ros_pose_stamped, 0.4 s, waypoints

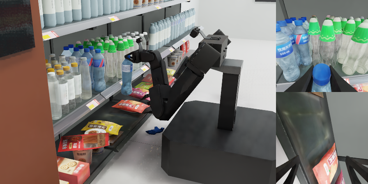R 454 -166 130, 88 13 -45, 47 -25 85, 87. L 480 23 519, 99 -12 -12, -12 -99 -1, 29. Camera -232 1668 950, 34 -87 -34, -93 -37 0
right_pose: {position: {x: 0.4544, y: -0.1657, z: 0.1300}, orientation: {x: 0.652, y: 0.548, z: 0.447, w: 0.274}}
right_gripper: {position: 0.0870}
left_pose: {position: {x: 0.4804, y: 0.0235, z: 0.5186}, orientation: {x: 0.748, y: -0.050, z: 0.661, w: 0.036}}
left_gripper: {position: 0.0285}

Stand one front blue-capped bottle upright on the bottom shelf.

right_pose: {position: {x: 0.4250, y: -0.2910, z: 0.1376}, orientation: {x: 0.712, y: 0.474, z: 0.457, w: 0.243}}
right_gripper: {position: 0.0883}
left_pose: {position: {x: 0.4739, y: -0.0533, z: 0.4119}, orientation: {x: 0.741, y: -0.114, z: 0.655, w: 0.098}}
left_gripper: {position: 0.0000}
